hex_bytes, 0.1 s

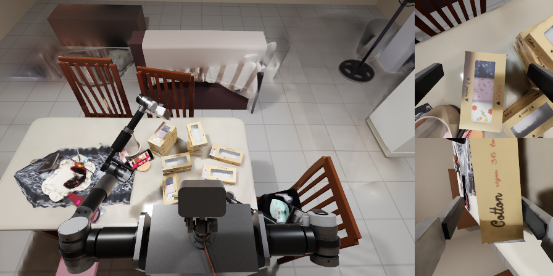R -146 1223 433, -91 36 21, 35 93 -8, 53. L -243 1017 860, 17 90 40, 92 0 -39, 82. Camera 1282, 2 82 57, 100 -2 0

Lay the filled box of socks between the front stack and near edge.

7F37F482D7437F57FF20E800800800800800800000
